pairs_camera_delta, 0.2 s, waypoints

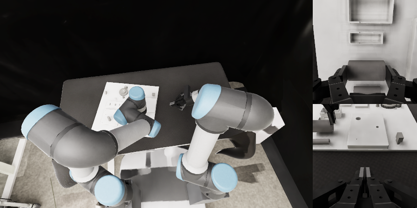R 105 0 1182, -77 24 59, 12 -85 50, 1. L -88 95 1152, 2 52 86, 11 -85 51, 54. Camera 1085, -2 -51 -86

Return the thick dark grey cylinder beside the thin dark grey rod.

R: position x=-1 y=+0 z=+0 rotation rx=-0.3 ry=+0.1 rz=-0.6 grip=-1 | L: position x=+0 y=+2 z=+4 rotation rx=+0.0 ry=+0.0 rz=-0.1 grip=-40
